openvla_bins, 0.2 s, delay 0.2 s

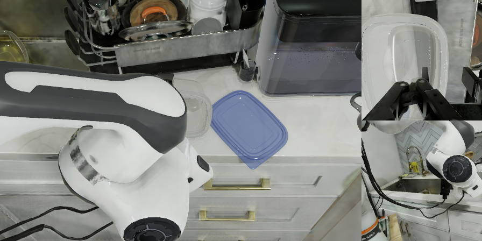R -24 -55 808, 3 -55 83, 3 -83 -55, 51. Camera 782, 0 -50 -87

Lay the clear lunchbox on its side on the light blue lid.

128 128 128 127 128 128 146
